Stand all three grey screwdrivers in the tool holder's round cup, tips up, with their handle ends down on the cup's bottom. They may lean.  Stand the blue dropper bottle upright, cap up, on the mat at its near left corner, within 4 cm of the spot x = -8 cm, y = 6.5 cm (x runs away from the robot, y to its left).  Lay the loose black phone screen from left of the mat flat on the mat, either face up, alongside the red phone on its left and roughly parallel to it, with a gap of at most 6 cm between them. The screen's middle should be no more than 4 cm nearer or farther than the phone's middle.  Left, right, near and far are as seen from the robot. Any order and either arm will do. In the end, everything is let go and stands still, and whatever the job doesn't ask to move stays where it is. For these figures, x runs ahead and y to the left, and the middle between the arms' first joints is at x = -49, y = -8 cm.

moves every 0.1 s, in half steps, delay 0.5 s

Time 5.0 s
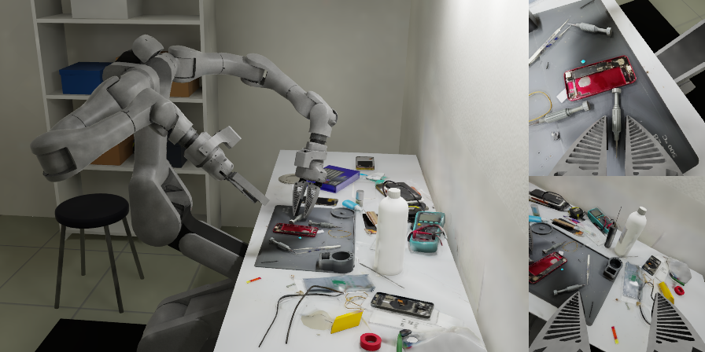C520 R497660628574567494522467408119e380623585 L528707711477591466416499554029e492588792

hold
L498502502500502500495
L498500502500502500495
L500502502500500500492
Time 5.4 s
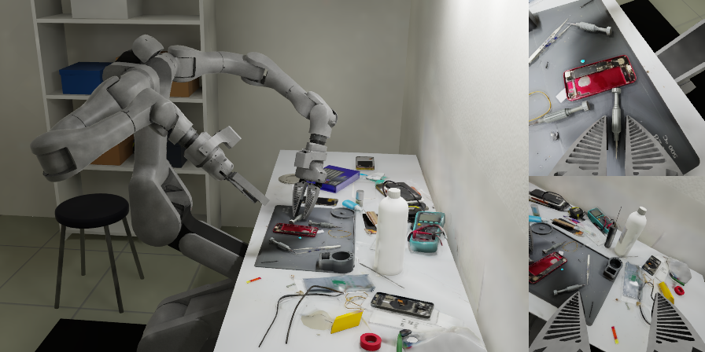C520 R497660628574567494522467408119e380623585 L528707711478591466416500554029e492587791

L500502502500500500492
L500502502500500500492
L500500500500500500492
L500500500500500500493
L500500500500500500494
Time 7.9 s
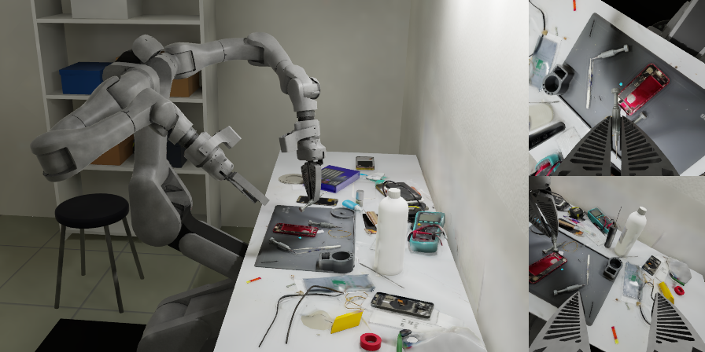C520 R497660628574567494522467408119e380623585 L538680684514595473455530584013e493567781

hold
hold
L508502495502502496500e501498492
L531514485503504486500e506500475
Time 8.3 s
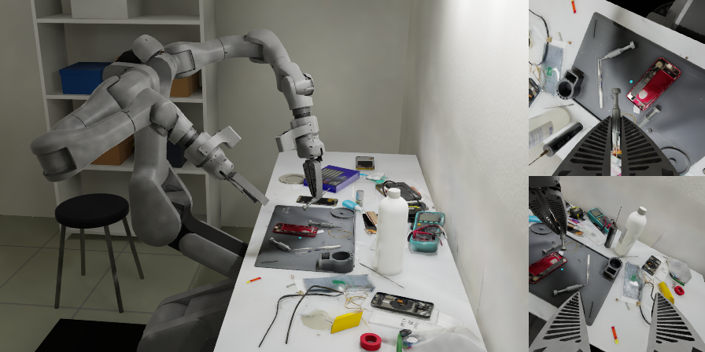C520 R497660628574567494522467408119e380623585 L539677680519594473463533587013e494565777

L561526468503510472500e510502455
L583530447504520459500e512504435
L591526427503530449500e510504417
L587516405502540443500e507506407
L569500387504548439500e500508401
L539492369504558441500e494510400
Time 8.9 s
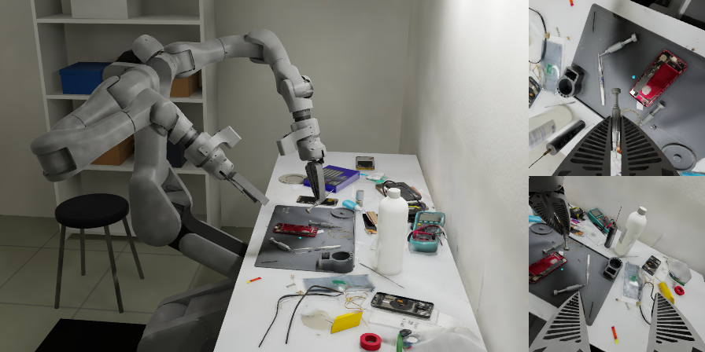C520 R497660628574567494522467408119e380623585 L546680678528592473470535589013e494565773

L504488361503564447500e488510405
L477488368503564453500e485510415
L456492386504558461500e483510427
L451498412503546472500e484508445
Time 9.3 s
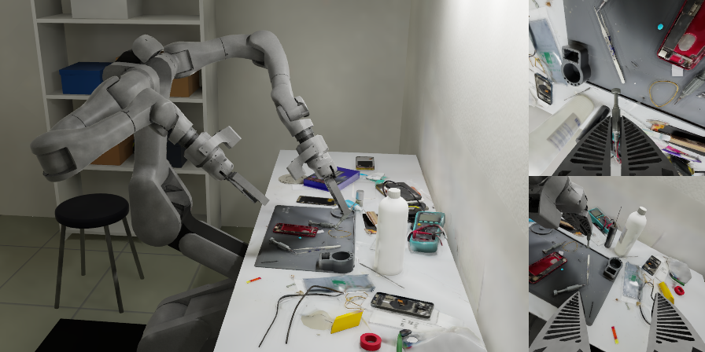C520 R497660628574567494522467408119e380623585 L564684661554576464509537593013e496567757

L464498445502528484500e490506465
L485496475501512494500e494502484
L499496492
hold
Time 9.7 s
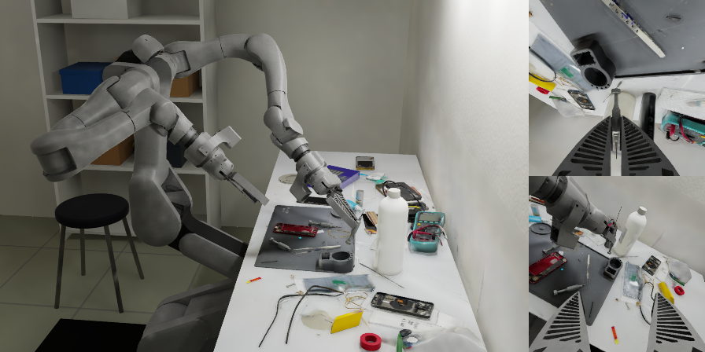C520 R497660628574567494522467408119e380623585 L562683639556561444554525581013e494569743

hold
hold
L502510500
L504520500
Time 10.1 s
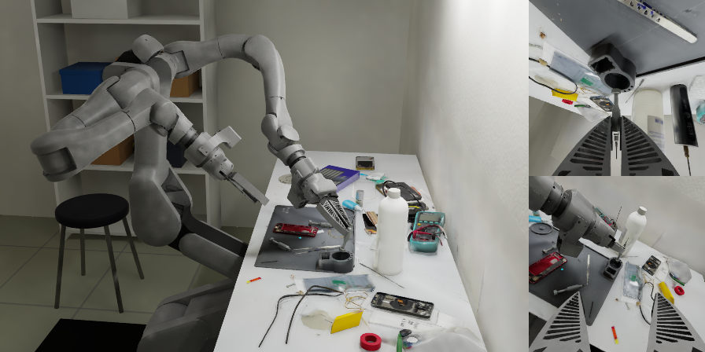C520 R497660628574567494522467408119e380623585 L557682630551556435569518570013e492570736

L504530500
L504530498
L502526498
L502522498
L502518498
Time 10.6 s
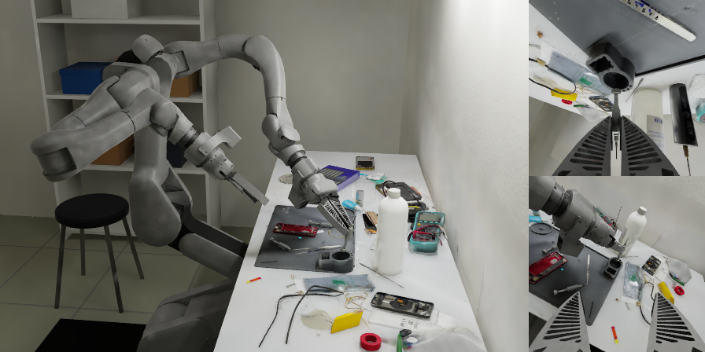C520 R497660628574567494522467408119e380623585 L557683630552556435569517570013e492570736

L502514498
L500512498
L500512498
L502512498
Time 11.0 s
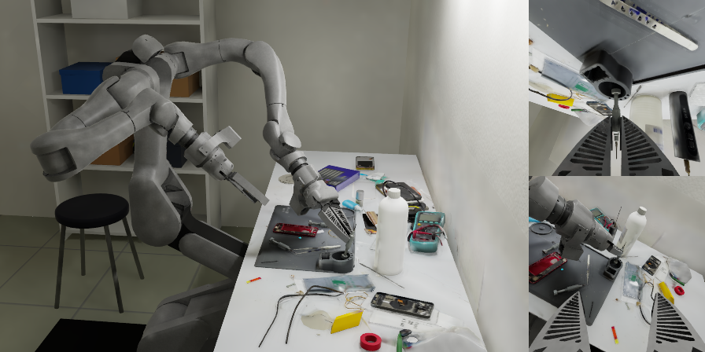C520 R497660628574567494522467408119e380623585 L558689630551556435569517570013e493575735

L502510498
L500508498
L500504498
hold
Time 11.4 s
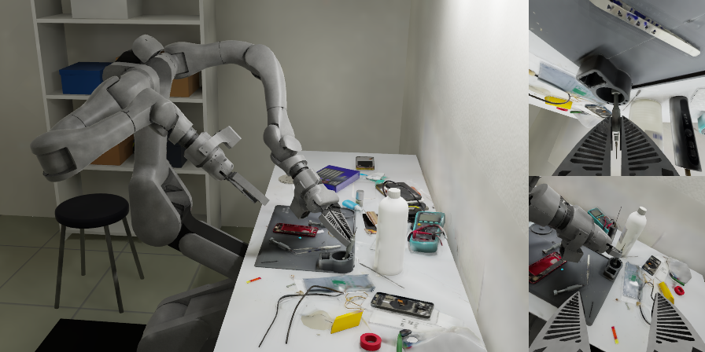C520 R497660628574567494522467408119e380623585 L559692630551556435569517570013e493577734

hold
hold
hold
hold
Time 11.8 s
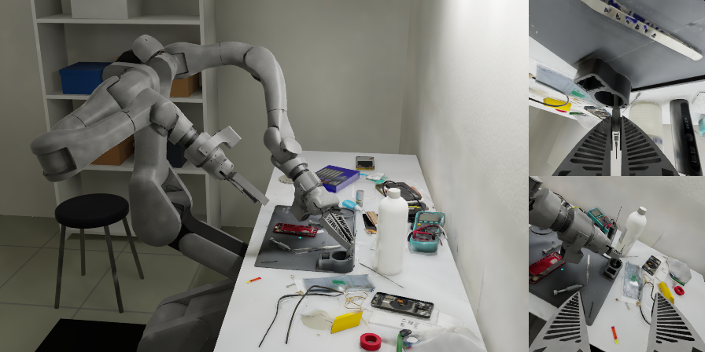C520 R497660628574567494522467408119e380623585 L559693630551556435569517570013e493578734

hold
hold
L500500500500498498514
L500500500500498498513
L496502500500500500509
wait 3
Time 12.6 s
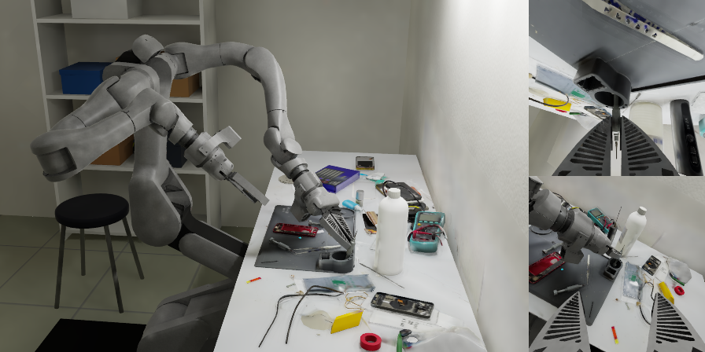C520 R497660628574567494522467408119e380623585 L559693629552555435569517570017e493579734

L494464519
L485428536
L496424537507494507500
L505444528514490515500
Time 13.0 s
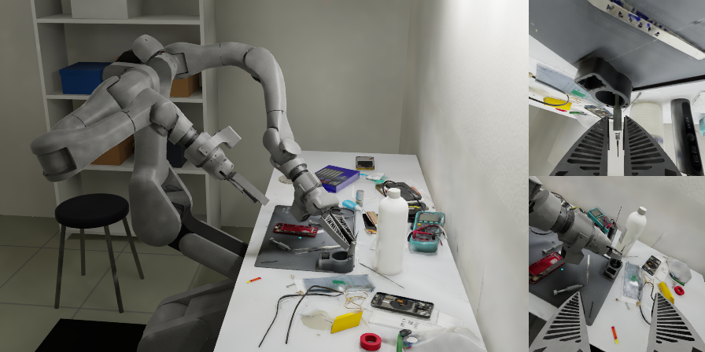C520 R497660628574567494522467408119e380623585 L559693629552555435569517570024e493577734

L505458528516488519500
L505462528518488520500
L508472515511492511500
L509484505
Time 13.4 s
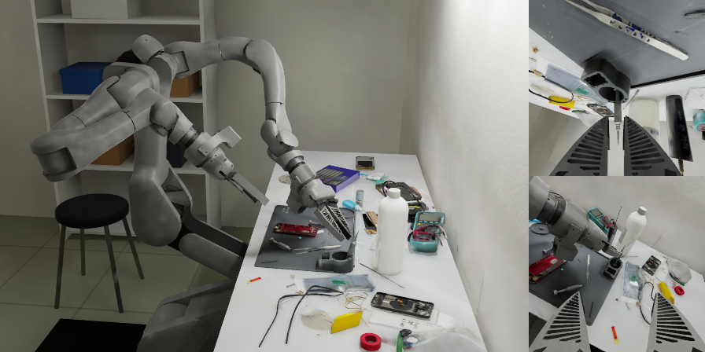C520 R497660628574567494522467408119e380623585 L556685634551558437568518571024e492569737

hold
hold
L502502502e500500500
L513508509504496504500e502506500
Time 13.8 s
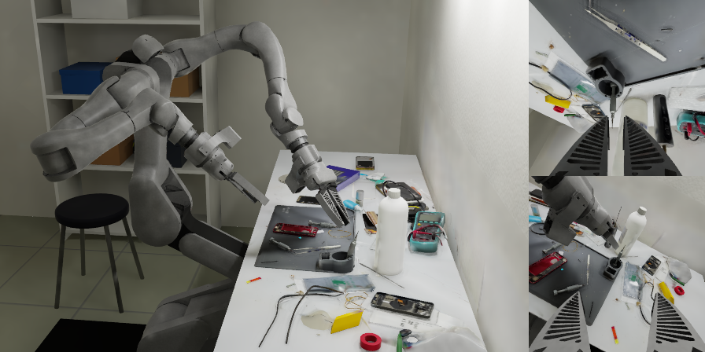C520 R497660628574567494522467408119e380623585 L556678639547570447561517577024e490559739

L524516518509490507500e504514498
L533522527511486509500e508522495
L536532539515482513500e507528493
L535536549520480516500e509534491
L528540560520480520500e509540491
L517542571520478524500e509542491
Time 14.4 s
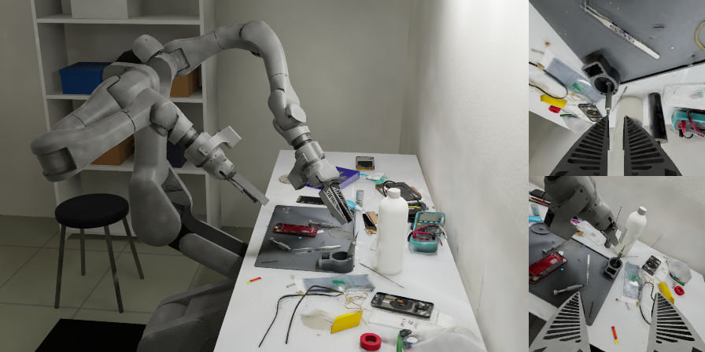C520 R497660628574567494522467408119e380623585 L559679641548573451558516580024e490559739

L504542580523480526500e509544491
L490540585521482528500e509546491
L477540591519484532500e507548491
L467536592519486532500e505548491
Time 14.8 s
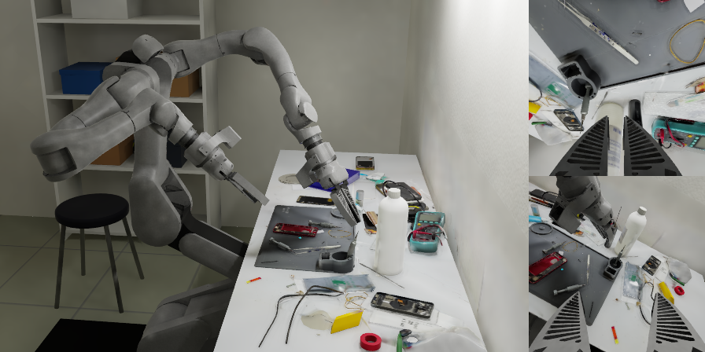C520 R497660628574567494522467408119e380623585 L566685650545583467546510588024e491564738

L457534591517490532500e505548491
L450534583513492531500e503544494
L450530579511494529500e502540496
L453524569509496525500e502534496
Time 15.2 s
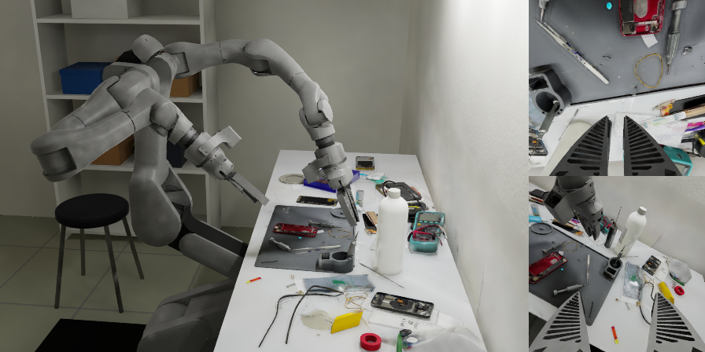C520 R497660628574567494522467408119e380623585 L565692668531594485533504594024e493572736

L455522557506498521500e502528498
L466516540504500516500e500518500
L478510522501500510500e500510500
L489506509e500502502
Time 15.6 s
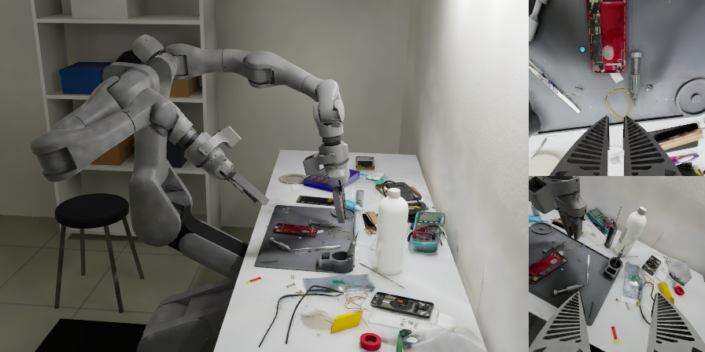C520 R497660628574567494522467408119e380623585 L557697685512599497527500596024e494580735

L498504502
hold
Le503496506
Le503494510
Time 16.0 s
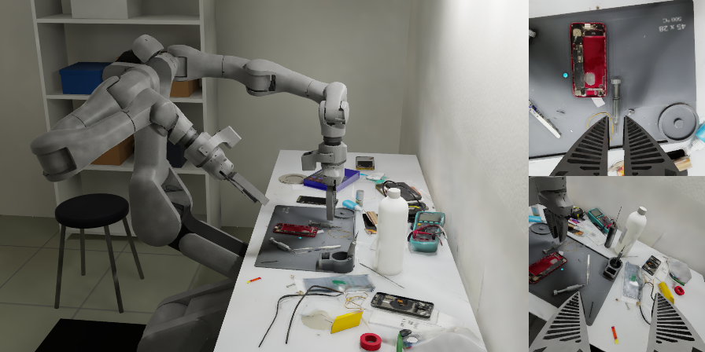C520 R497660628574567494522467408119e380623585 L551700694501600500526500597024e494585734

L494506503e503494508
Le503490506
Le503490506
L502496498e503488506
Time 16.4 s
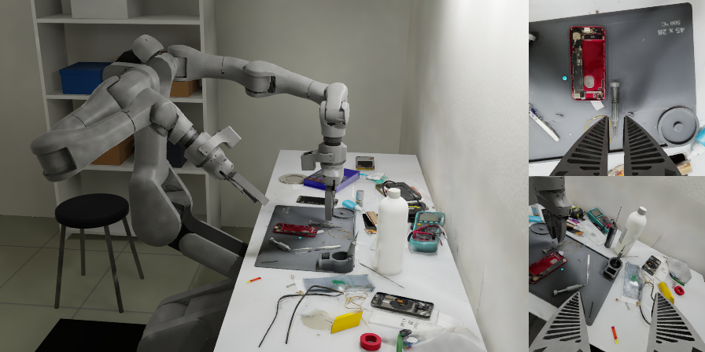C520 R497660628574567494522467408119e380623585 L551699694501600500526500597024e493586734

L502496498e503490506
hold
hold
hold
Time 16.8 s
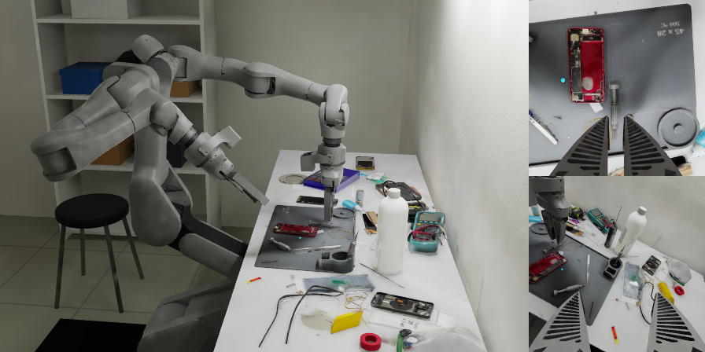C520 R497660628574567494522467408119e380623585 L550701695500600501526499596024e494586734

L498510498
L498520498
L498522502
L496522504e503504506
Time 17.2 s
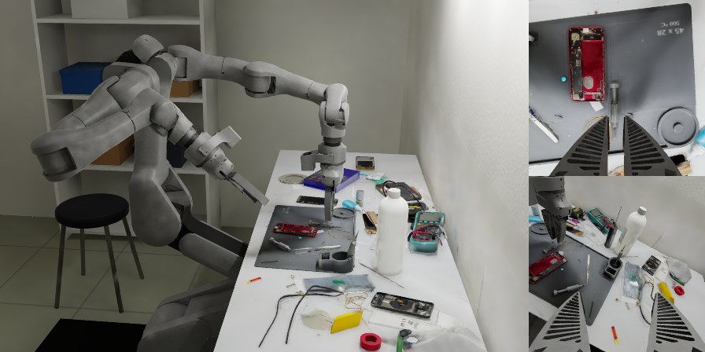C520 R497660628574567494522467408119e380623585 L550700694500600501526499597024e494586734

L496518502500498500500e503502506
L494518505e500502502
L498512502
L504504500
L500510500
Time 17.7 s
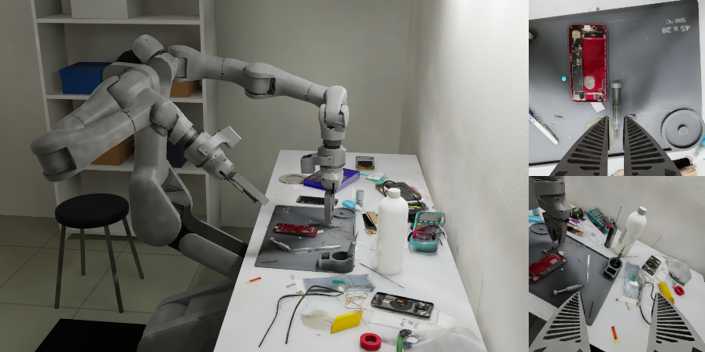C520 R497660628574567494522467408119e380623585 L550703693501600500526500597024e494587734

L500510504
L498506504
L499504506
L499504506
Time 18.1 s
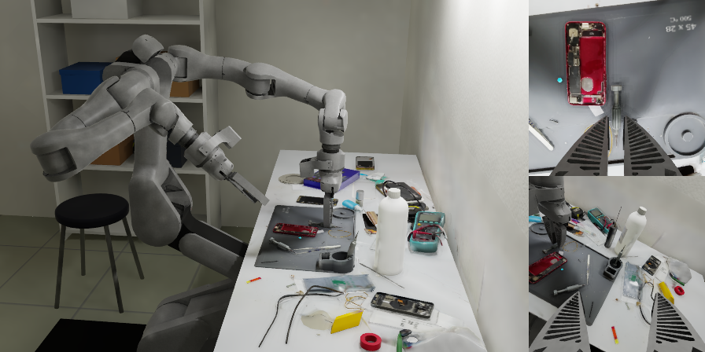C520 R497660628574567494522467408119e380623585 L549706693500600499525501597024e494588735

L499504506
L499504506
L500502504
hold
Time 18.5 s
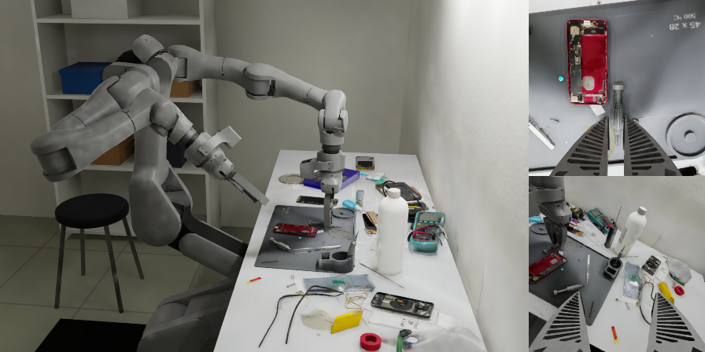C520 R497660628574567494522467408119e380623585 L550706693500600499525501597024e494588734

hold
hold
hold
L498500500500500500495
L498500500500500500495
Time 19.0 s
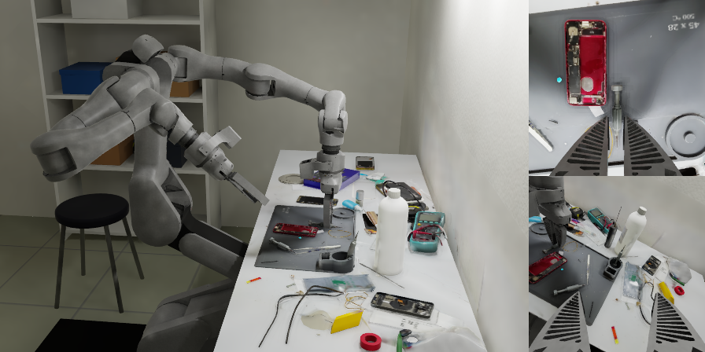C520 R497660628574567494522467408119e380623585 L550707694500600499525500597024e494588735

L502500500500500500492e497502494
L502498498500500500492e497502490
L499496494498500500492
L498502502500500500494
L502502504500500500495
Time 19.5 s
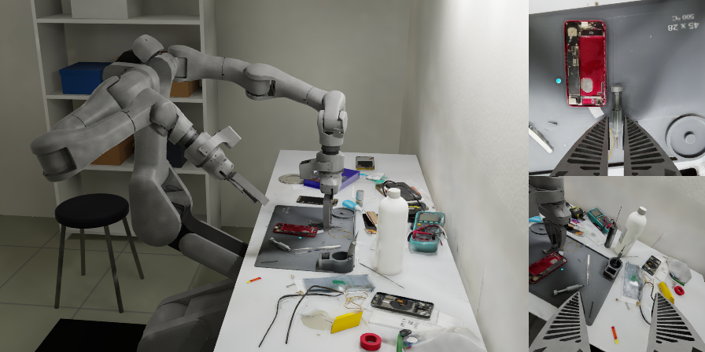C520 R497660628574567494522467408119e380623585 L549707694500600500525500597020e494588735

L502500504502500500495e497502490
L500468502502500500506
L498436496
L505438489491508491500
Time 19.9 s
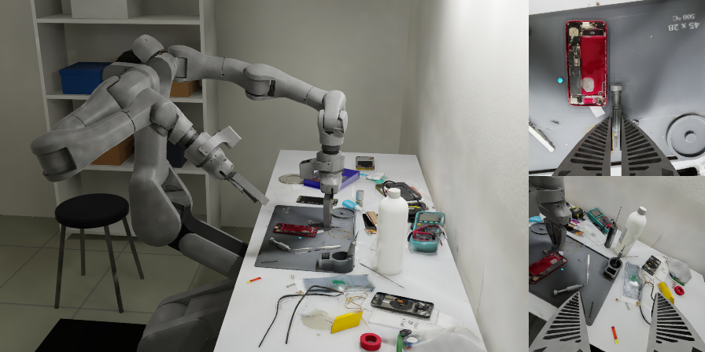C520 R497660628574567494522467408119e380623585 L549707693500600499525501597013e494588735

L510456483482518480500
L508464481479524474500e513436627
L508460479477524474500e501446608
L512456479480522476500
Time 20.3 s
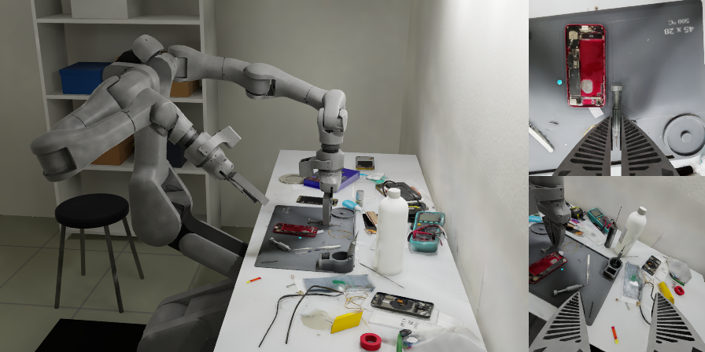C520 R497660628574567494522467408119e380623585 L548702694500600501526499597013e495585740

L510462479480522476500
L506466479480522476500
L504466480480522478500
L506466479482522478500
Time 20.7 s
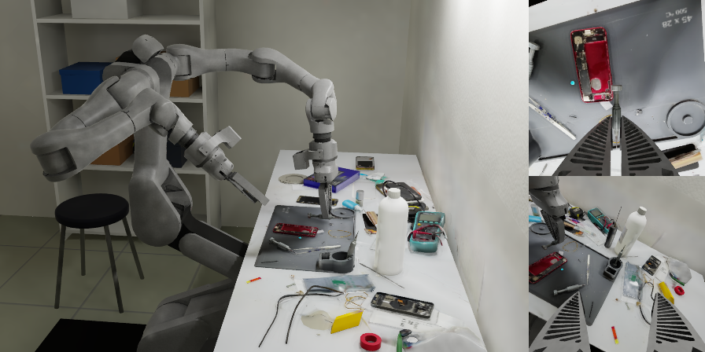C520 R497660628574567494522467408119e380623585 L548697690511599490538505592013e498578757

L504468478482522478500
L503480488489512487500
L502494498496502496500
L508496499
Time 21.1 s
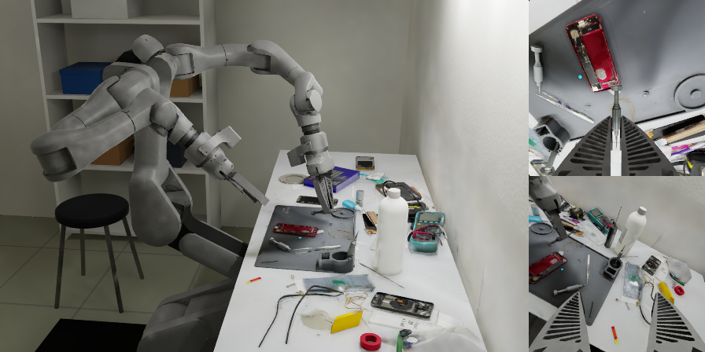C520 R497660628574567494522467408119e380623585 L549689685526592471556510582013e496574775

L508496499
L508496499
L508496499
L506498499
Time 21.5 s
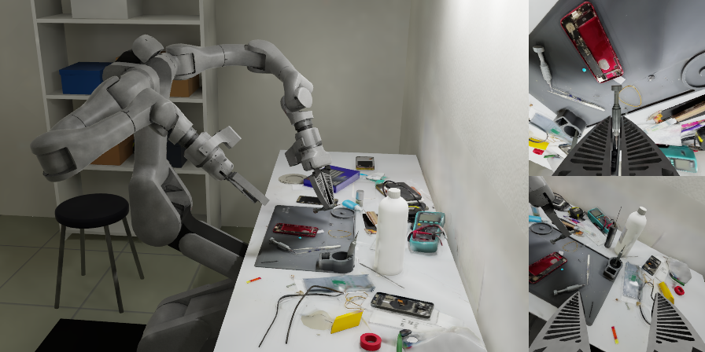C520 R497660628574567494522467408119e380623585 L549685682531587462565511576013e494575784

L504500502
hold
hold
hold
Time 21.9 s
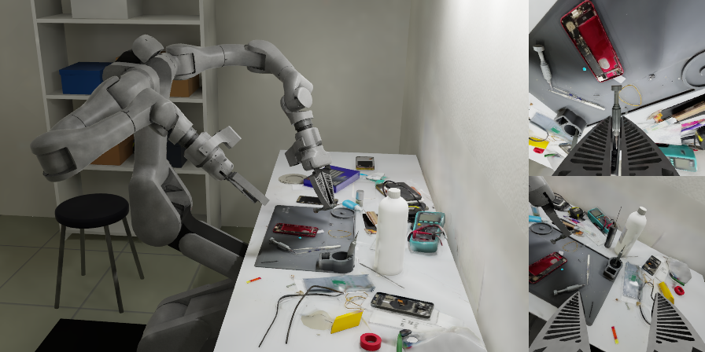C520 R497660628574567494522467408119e380623585 L549685682531587461565511576013e494575784

L504500496e500502500
L511500487496502496500e502508498
L521504474491504493500e504516498
L530504461489506489500e506524495
L537504448486506485500e507534493
L538502436482508484500e507542491
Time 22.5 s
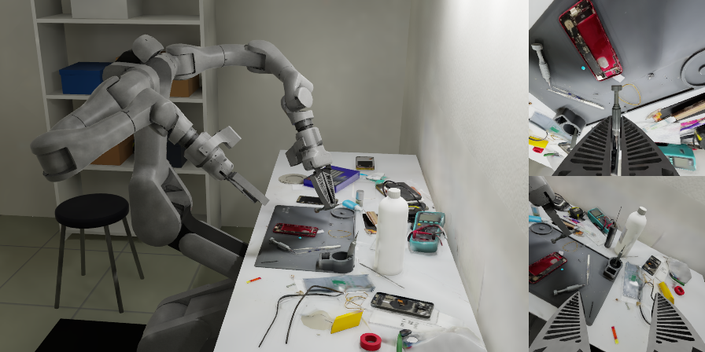C520 R497660628574567494522467408119e380623585 L550685682531587461564511576013e494576784

L535500428480512482500e505548491
L530496423480514480500e505552491
L522492417478516478500e503556490
L512490414478520478500e501560490
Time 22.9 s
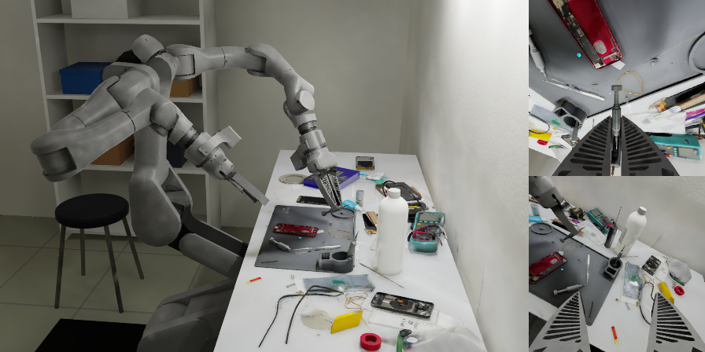C520 R497660628574567494522467408119e380623585 L557684675537581454569510572013e495580783

L500490418478522478500e499562490
L486490421480524478500e497562490
L472492424482526478500e493562491
L461492432484528478500e491560491
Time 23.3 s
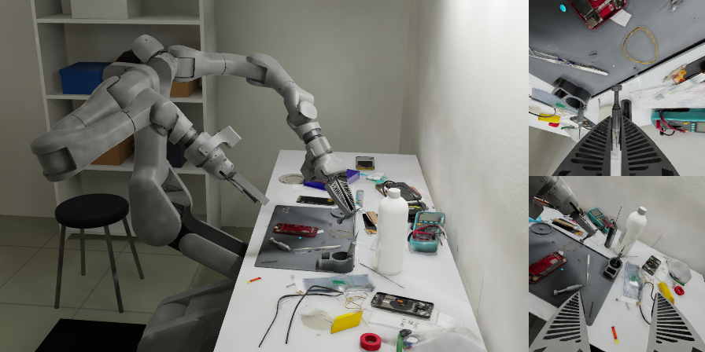C520 R497660628574567494522467408119e380623585 L565682659543567439577508563013e495589782

L452500439486528479500e489558493
L446502447488526481500e489552493
L443506455490524483500e489546493
L446506463493520487500e489540495
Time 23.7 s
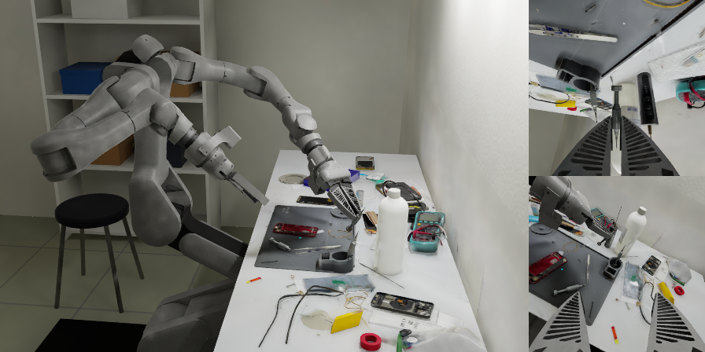C520 R497660628574567494522467408119e380623585 L564678644541549423588501548013e495600780

L453506473495516488500e490532497
L460508480497514492500e492524497
L475504488498508496500e496516498
L489500495e498506498
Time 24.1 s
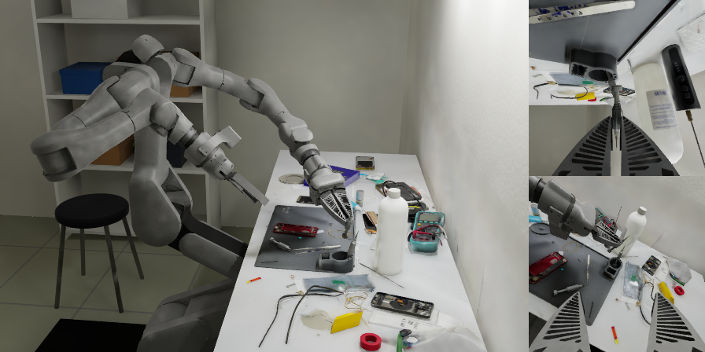C520 R497660628574567494522467408119e380623585 L556677634534538414594491533013e493609779

L496498496
L498498496
hold
hold
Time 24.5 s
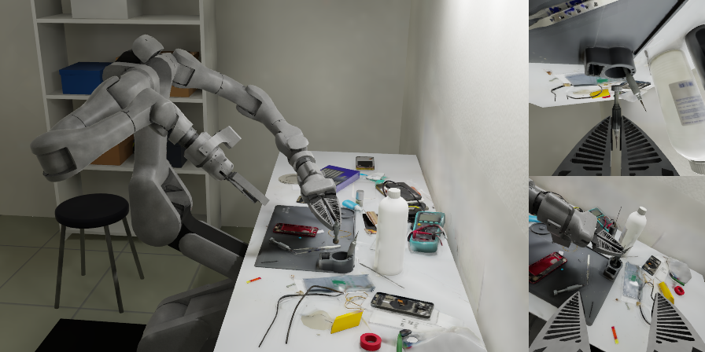C520 R497660628574567494522467408119e380623585 L548679629527534410596484522013e492615778

hold
hold
hold
L513516485
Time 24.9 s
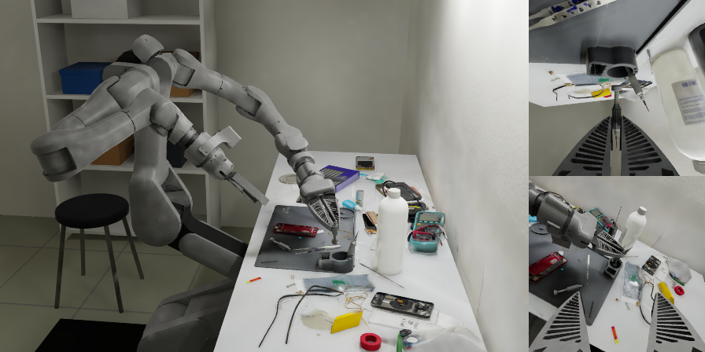C520 R497660628574567494522467408119e380623585 L547678629526533409596484522013e492616778

L521530472
L513528473
L504520480
L503518486
L497526490
L493528493
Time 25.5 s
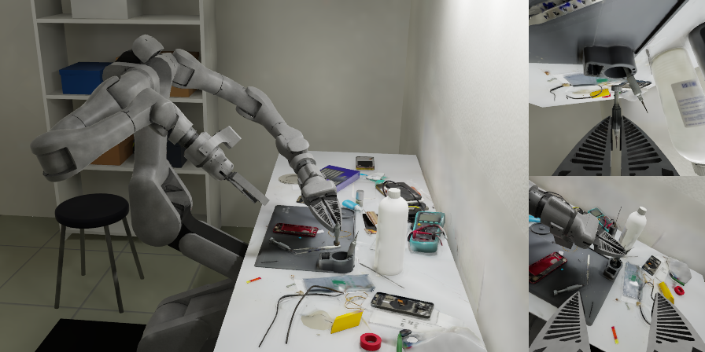C520 R497660628574567494522467408119e380623585 L550681627527533409596484523013e492617775

L493526495
L494522497
L494518499
L494516499
